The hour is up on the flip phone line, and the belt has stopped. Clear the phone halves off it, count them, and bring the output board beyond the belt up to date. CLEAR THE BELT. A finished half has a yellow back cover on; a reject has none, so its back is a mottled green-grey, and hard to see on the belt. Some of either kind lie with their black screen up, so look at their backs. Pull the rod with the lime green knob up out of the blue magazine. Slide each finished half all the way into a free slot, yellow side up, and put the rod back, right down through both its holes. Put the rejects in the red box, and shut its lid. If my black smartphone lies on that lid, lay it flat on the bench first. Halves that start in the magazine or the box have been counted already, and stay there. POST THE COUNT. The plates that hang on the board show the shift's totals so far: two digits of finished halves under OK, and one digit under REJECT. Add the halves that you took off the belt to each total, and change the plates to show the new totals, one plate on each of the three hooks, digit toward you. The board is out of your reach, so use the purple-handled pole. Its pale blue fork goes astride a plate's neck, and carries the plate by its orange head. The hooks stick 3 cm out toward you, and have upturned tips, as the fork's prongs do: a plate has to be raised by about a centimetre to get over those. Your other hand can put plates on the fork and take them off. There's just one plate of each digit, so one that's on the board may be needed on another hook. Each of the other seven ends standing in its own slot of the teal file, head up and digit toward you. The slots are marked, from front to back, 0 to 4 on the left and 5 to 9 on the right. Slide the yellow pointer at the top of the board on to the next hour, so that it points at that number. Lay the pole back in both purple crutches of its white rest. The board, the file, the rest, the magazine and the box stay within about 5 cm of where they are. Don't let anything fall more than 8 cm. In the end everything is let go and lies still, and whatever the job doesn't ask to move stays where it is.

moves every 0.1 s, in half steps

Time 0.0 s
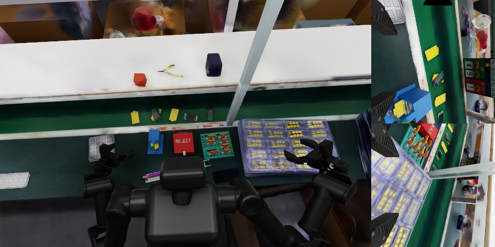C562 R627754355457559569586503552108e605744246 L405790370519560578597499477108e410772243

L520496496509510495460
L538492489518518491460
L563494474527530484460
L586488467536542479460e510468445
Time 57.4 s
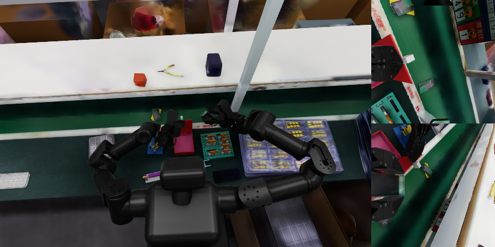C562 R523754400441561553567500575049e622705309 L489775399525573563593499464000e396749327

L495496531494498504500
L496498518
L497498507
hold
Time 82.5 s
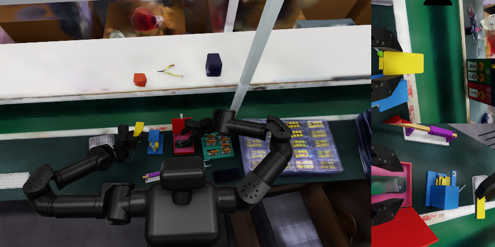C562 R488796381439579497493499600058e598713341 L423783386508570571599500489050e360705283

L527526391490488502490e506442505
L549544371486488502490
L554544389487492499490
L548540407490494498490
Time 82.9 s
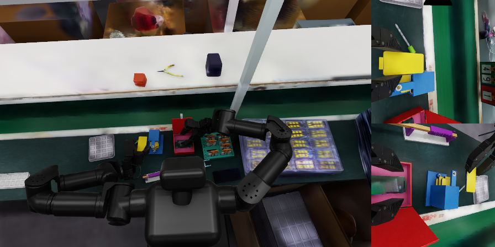C562 R488796381439579497493499600058e598713341 L430790363500575567600502498050e360704283

L534548447493494497490
L527558475495498497490
L532538497
L549516503
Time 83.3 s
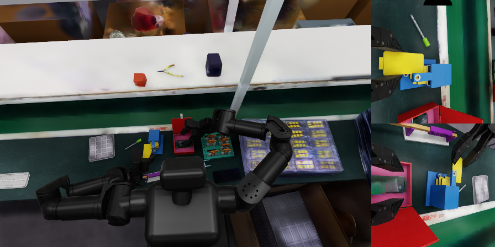C562 R488796381439579497493499600058e598713341 L436799357499577564600502499050e361722279

L550498510
L540494510
L519496507
L507498503
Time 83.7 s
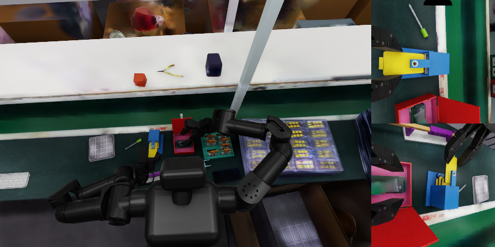C562 R488796381439579497493499600058e598713341 L445799359500576564600501499050e366739277

hold
hold
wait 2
L498496504
L499492506
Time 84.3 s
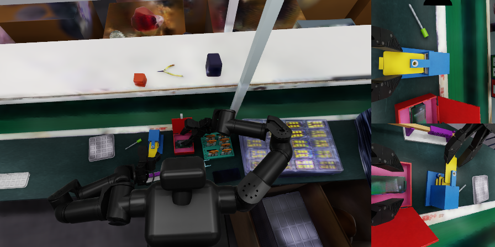C562 R488796381439579497493499600058e598713341 L445799359500577564600501499050e366739277

L498490508
L499492513
L500496515
L500498515
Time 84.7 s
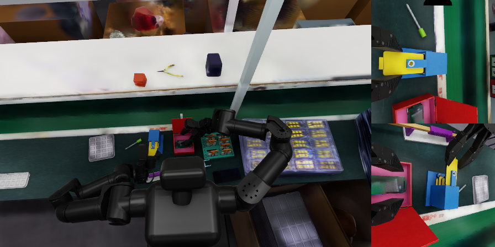C562 R488796381439579497493499600058e598713341 L445798361500577564600501499050e366740278

L498498514
L498498514
L499498517
L500498518
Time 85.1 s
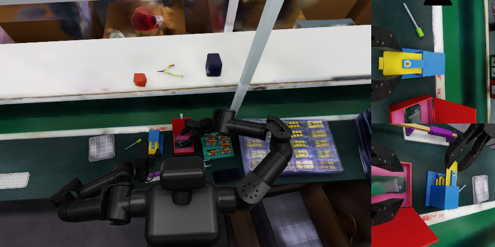C562 R488796381439579497493499600058e598713341 L445798363500577564600501499050e367741279

L500498518
L500498515
L500498515
L500498515
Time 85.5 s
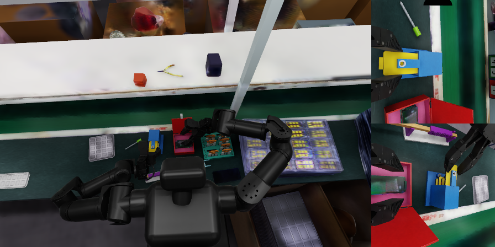C562 R488796381439579497493499600058e598713341 L445798366500577564600501499050e368743280

L500498515
L500498515
L500498515
L500500513
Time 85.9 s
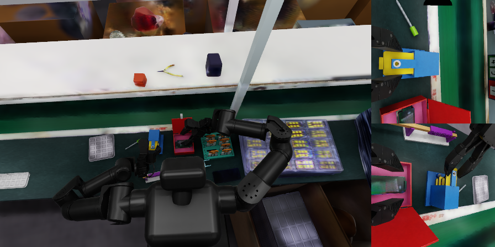C562 R488796381439579497493499600058e598713341 L445798369500577564600501499050e369745281

L500500513
L500500513
L501500516
L501500516
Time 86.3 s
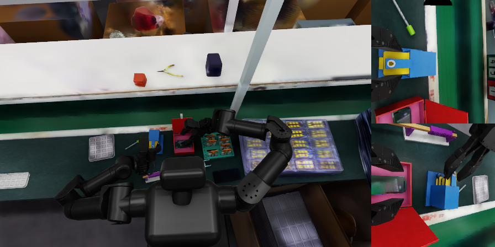C562 R488796381439579497493499600058e598713341 L445798372500576564600501499050e370746283

L500500513
L500500513
L500500513
L500498513
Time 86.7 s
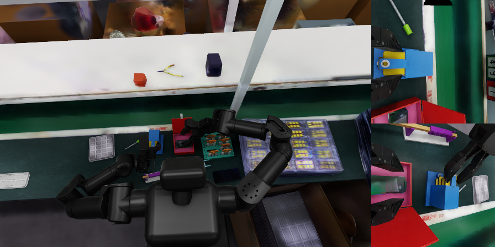C562 R488796381439579497493499600058e598713341 L445798374500577564600501500050e371747284

L500500509
L500500504
hold
hold
hold
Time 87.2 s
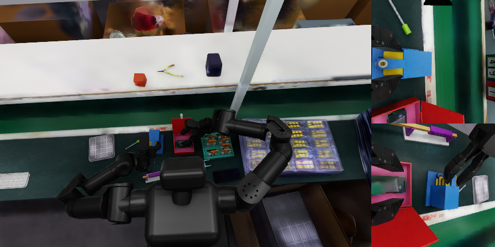C562 R488796381439579497493499600058e598713341 L445798375500577564600501500050e371748284

L502500501501500498514
L502500501501500498512
L500500500500500500509
hold
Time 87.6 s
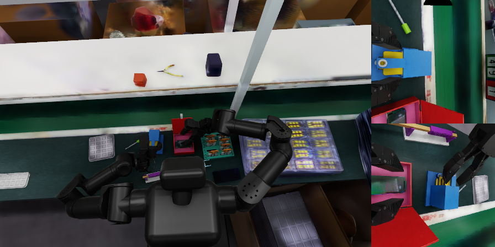C562 R488796381439579497493499600058e598713341 L445798375500576565600500499059e371748284

hold
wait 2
L499502478
L500504458
L504508440
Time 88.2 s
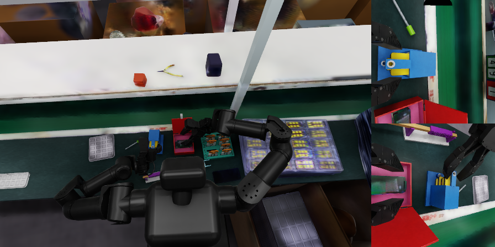C562 R488796381439579497493499600058e598713341 L444798370500576565600501500060e369745281

L504508435
L503518451
L504528469
L502520486498500499471
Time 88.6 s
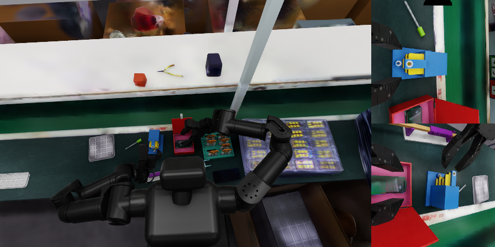C562 R488796381439579497493499600058e598713341 L444801362500576565600500500056e367742277

L502510492498500499471
L501502498498500499478
L501500498498500499492
L500498500
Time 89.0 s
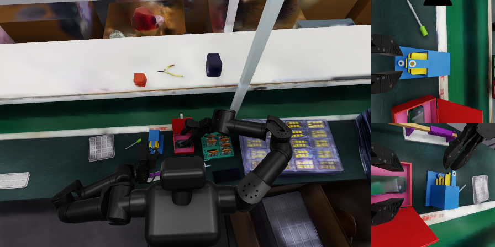C562 R488796381439579497493499600058e598713341 L445802362500577564600500500032e367742277

hold
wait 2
L500500509
L501500516
L501498522
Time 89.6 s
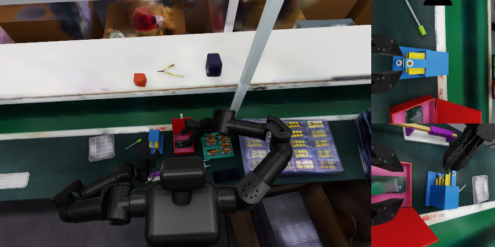C562 R488796381439579497493499600058e598713341 L445802363500577564600500500031e368743278

L498498523
L499498522
L500498518
L499498511
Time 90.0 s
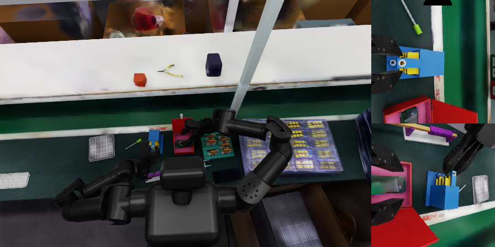C562 R488796381439579497493499600058e598713341 L445802367500577564600500500031e369745279

L497500505
hold
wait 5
L498492481
L497484459
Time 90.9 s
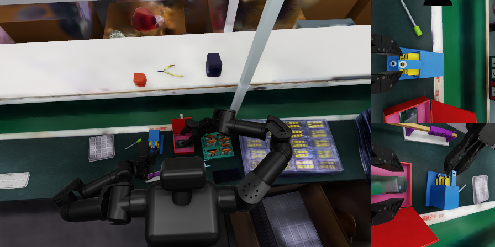C562 R488796381439579497493499600058e598713341 L444800365500576565600500500031e367742280

L496458456495508502500
L491436467490516507500
L468430521482534514516
L457452550474544519516
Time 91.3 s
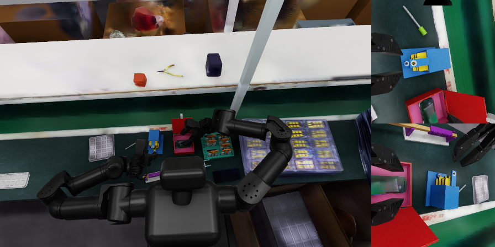C562 R488796381439579497493499600058e598713341 L441792360506586551598505480039e362728284

L453450568489528515512
L463466560484528510505
L474484541485524508500
L463480560482532511500
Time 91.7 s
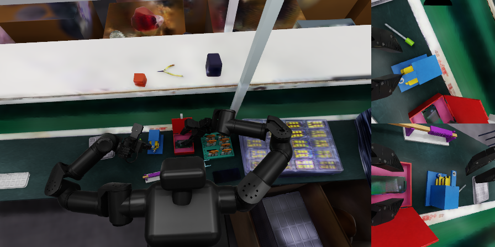C562 R488796381439579497493499600058e598713341 L434787369508592538591509459047e366731297

L453506558467550518500
L440518580464552521500
L438534575463550522500
L424552573456562528500e547346603
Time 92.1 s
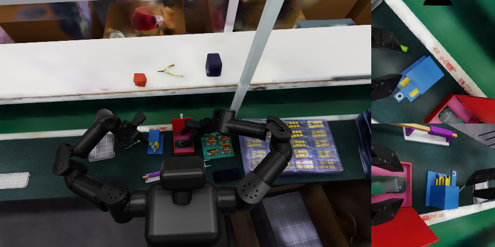C562 R488796381439579497493499600058e598713341 L430792380509598520576506435047e373724315

L418578567456560528500e554376596
L407590562458558529500e560402590
L403584547465550528500e551426570
L500500500500500500500
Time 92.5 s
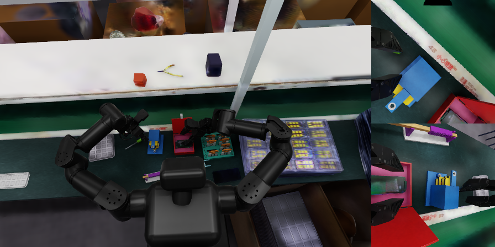C562 R488796381439579497493499600058e598713341 L430796384510598515571503430047e375719321

L500500500500500500500
L503504499
L505500494
hold
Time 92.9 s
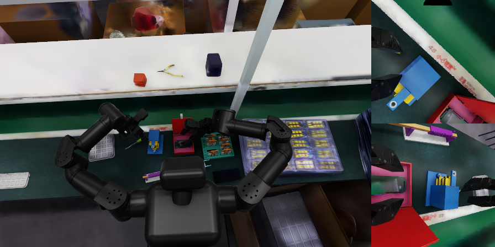C562 R488796381439579497493499600058e598713341 L430795384510598515571503430048e375719321

hold
hold
L486500498
L471498495
L465500495499502502500
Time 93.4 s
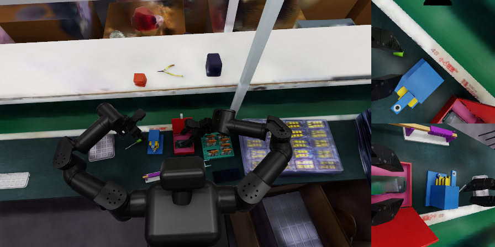C562 R488796381439579497493499600058e598713341 L427794384510598515571503430048e374718319

L467504495497504501500
L473510501494510504500e496468500
L479516503492514507500e507464514
L481518507491514509500
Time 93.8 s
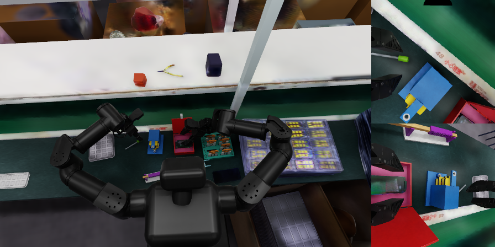C562 R488796381439579497493499600058e598713341 L421796385508599510566503424048e373713319

L484518506490514507500
L488520507490514507500
L486520507489514508500
L491532505492512507500
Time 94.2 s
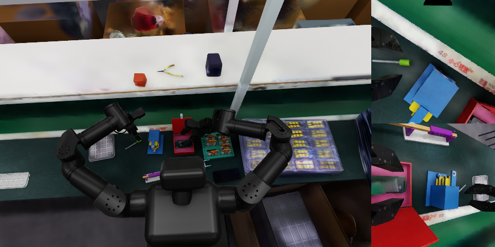C562 R488796381439579497493499600058e598713341 L418800388504600504557501418048e376711324

L494544504496510505500
L501546498495504502500e511504514
L503542495e510506511
L498520499
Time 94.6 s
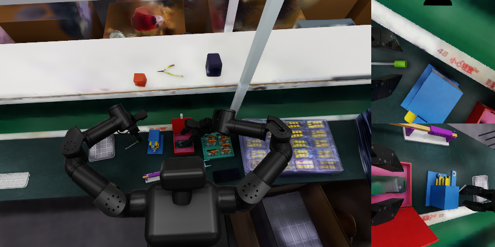C562 R488796381439579497493499600058e598713341 L419807388503600502555500416048e379711326

L498508495
L500504496
L499504497
L502504496
L500504496
hold
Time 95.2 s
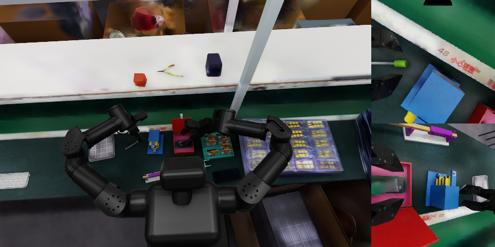C562 R488796381439579497493499600058e598713341 L418808388503600501555500417048e379712326

hold
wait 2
L500518500500500500490
L500534500500502500490
L499540497500500500492
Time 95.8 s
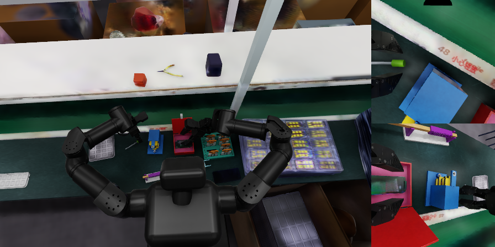C562 R488796381439579497493499600058e598713341 L418813388503600502554500416040e379714327

L499538497
L500532500
L501526503
L501514503
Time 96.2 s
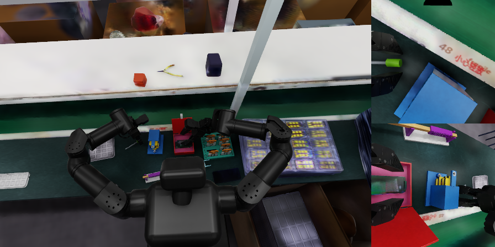C562 R488796381439579497493499600058e598713341 L418819387503600501555500416038e380717327

L499504502
L501498503500500500462
L501498503500500500462
L501498503500500500473
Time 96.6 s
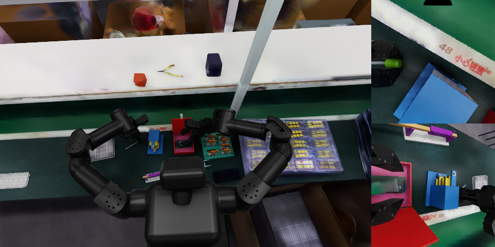C562 R488796381439579497493499600058e598713341 L418819387502600501555500416017e380717327

L499500502500500500484
L500500500500500500484
L500500500500500500484
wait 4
L498476499504500495490
L495450497506500492490
L496412494514500480490
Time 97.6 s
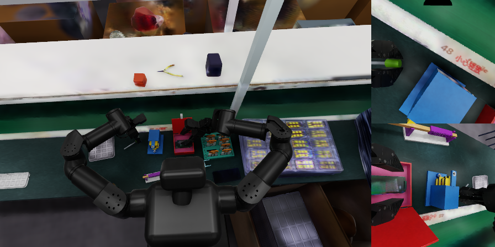C562 R488796381439579497493499600058e598713341 L417815386505600503555499416017e377715324

L502386492523500471490
L510374483533496458490
L527372475539496450490
L525374470542496447490
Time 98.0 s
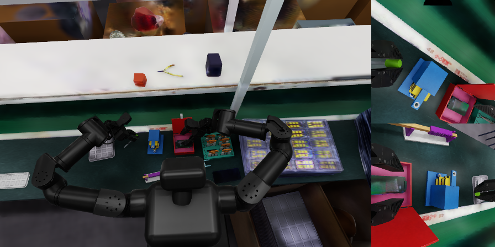C562 R488796381439579497493499600058e598713341 L421787382538588528557501418017e362711293

L527374471543496445490
L529390467541494446490
L537406464540496448490
L553438463538496447490e510486418
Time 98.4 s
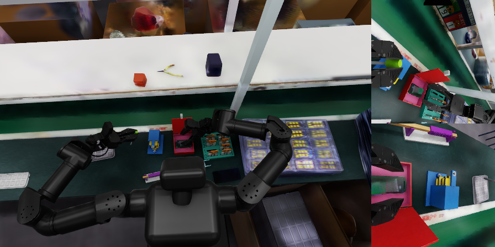C562 R488796381439579497493499600058e598713341 L427765377564559550560503420017e360712266

L565458464536494446490e506486459
L572486459532496446490
L574500460530498450490
L556526471519498465490
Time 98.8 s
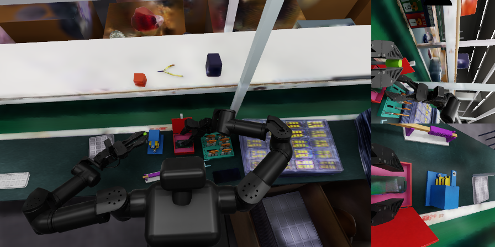C562 R488796381439579497493499600058e598713341 L443757370577510563563502423017e360714267

L534546479511498476490
L513548491505498489490
L503550495
L497526501
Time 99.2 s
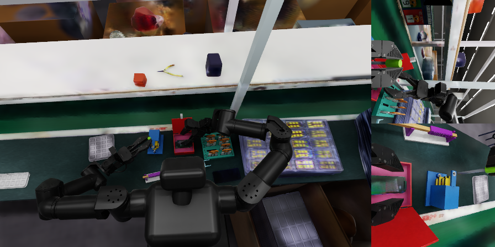C562 R488796381439579497493499600058e598713341 L446765369577502564564500423017e360719279

L500510500
hold
hold
L498506499
L500510500
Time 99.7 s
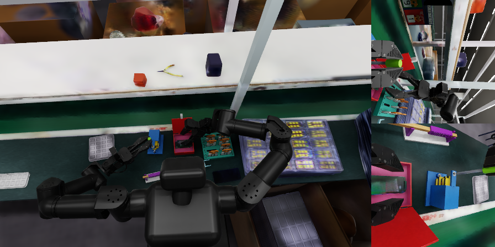C562 R488796381439579497493499600058e598713341 L446767369577502564564500423017e360719280

L500510500
L500510500
L500512500
L500512500
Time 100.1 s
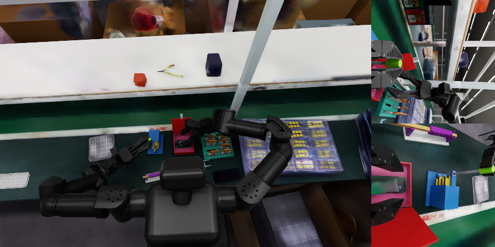C562 R488796381439579497493499600058e598713341 L446769369577502564564500423017e360720282

L498512499
L498514499
L500514500
L500520500
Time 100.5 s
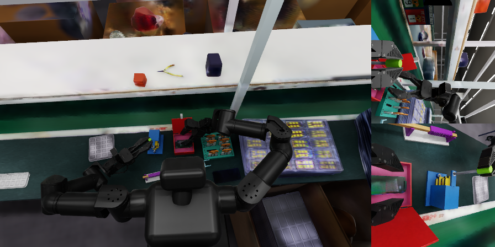C562 R488796381439579497493499600058e598713341 L446771369577502564564500423017e361721284

L500520500
L500512500
L498512499
L498514499
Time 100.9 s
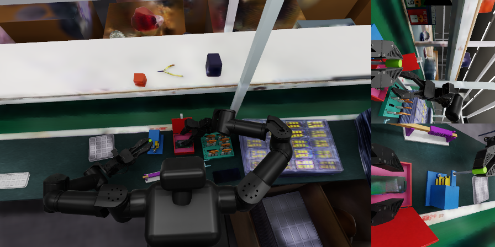C562 R488796381439579497493499600058e598713341 L446773369577502564564500423017e361722286

L500512500
L500512500
L500512500
L500512500
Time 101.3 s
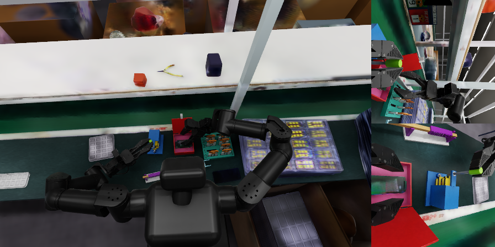C562 R488796381439579497493499600058e598713341 L446776369577502564564500423017e362724288

L500512500
L498514499
L499512497
L500512500
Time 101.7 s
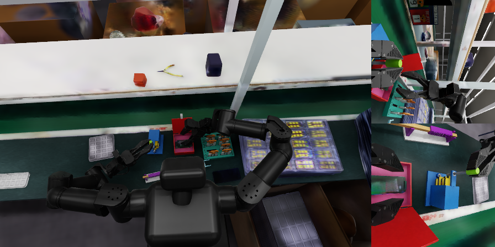C562 R488796381439579497493499600058e598713341 L446778369577502564564500423017e362725289

L500514500
L500512500
L498512499
L500512500
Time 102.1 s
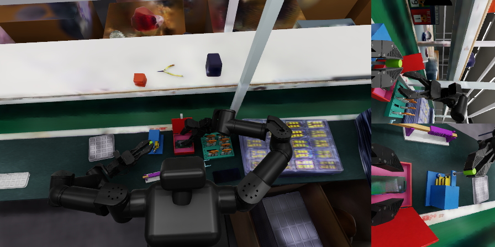C562 R488796381439579497493499600058e598713341 L446780369577502564564500423017e363726291

L500512500
L501512498
L498514499
L498512499
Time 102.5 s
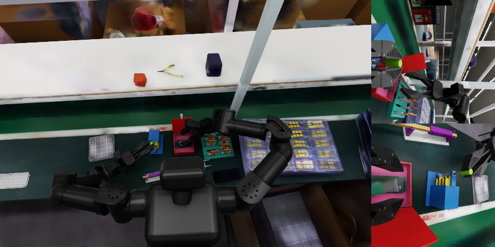C562 R488796381439579497493499600058e598713341 L446783369577502564564500423017e364728293

L500512500
L500514500
L500512500
L498512499
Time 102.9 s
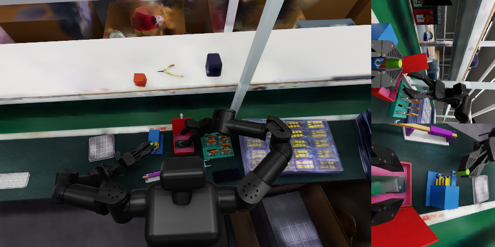C562 R488796381439579497493499600058e598713341 L446785369577502564564500423017e365729295

L500512500
L500512500
L500512500
L500512500
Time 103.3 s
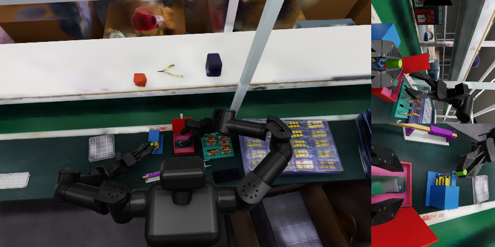C562 R488796381439579497493499600058e598713341 L446787369577502564564500423017e366731296

L500510500
L500510500
L500512500
L500508500500500500524
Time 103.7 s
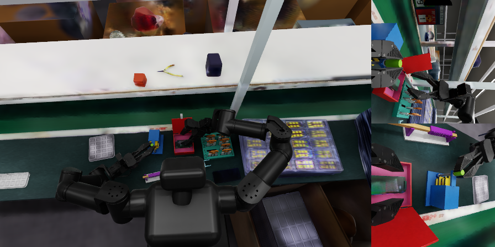C562 R488796381439579497493499600058e598713341 L446789369577502564564500423017e366732297

L500502500500500500524
L500500500500500500520
L499500502500500500508
hold
